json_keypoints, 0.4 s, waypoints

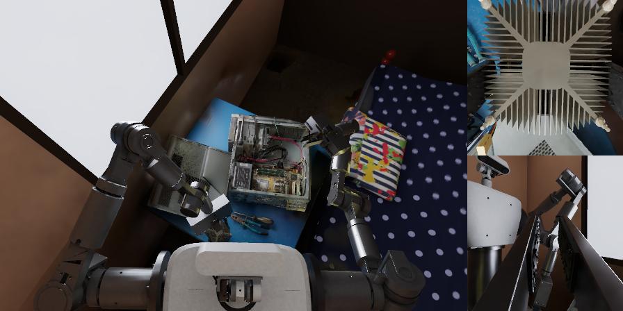R 462 -236 491, -47 78 42, 86 51 0, 14. L 217 68 159, -25 -18 -95, -57 82 0, 80. Camera 7 20 1339, 42 -1 -91, 1 -100 2
{"right": {"points": [517.3, -330.0, 440.6, 446.7, -245.2, 490.8, 476.3, -227.6, 490.9]}, "left": {"points": [246.8, 89.4, 273.0, 188.0, 109.1, 158.7, 245.0, 26.5, 159.1]}}

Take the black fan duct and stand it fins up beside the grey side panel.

{"right": {"points": [517.3, -329.9, 440.7, 447.1, -244.9, 490.9, 475.8, -227.8, 491.0]}, "left": {"points": [246.6, 89.9, 256.0, 199.3, 92.5, 141.9, 232.8, 43.9, 142.2]}}
